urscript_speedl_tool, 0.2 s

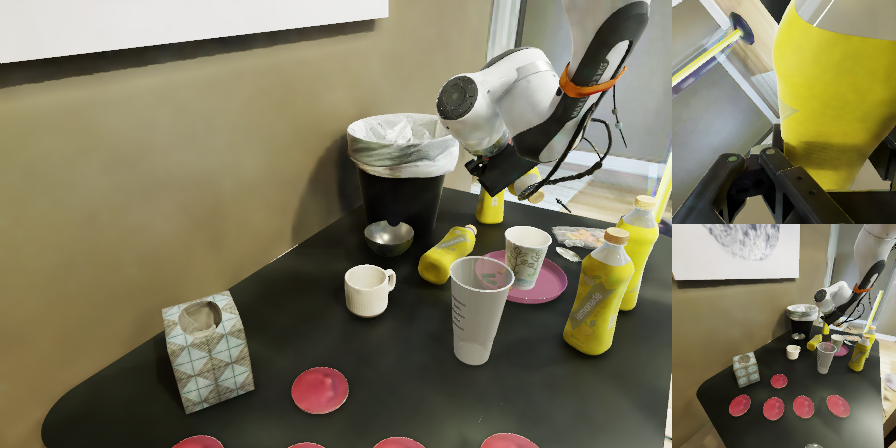R 359 327 894, 53 54 65, -75 65 7, 61. Camera 564, -2 46 89, 100 5 0

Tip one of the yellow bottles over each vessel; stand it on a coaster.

speedl(in_tool([0.033, 0.027, -0.078, -0.24, 0.49, -0.36]), a=5)
rq_move(193)
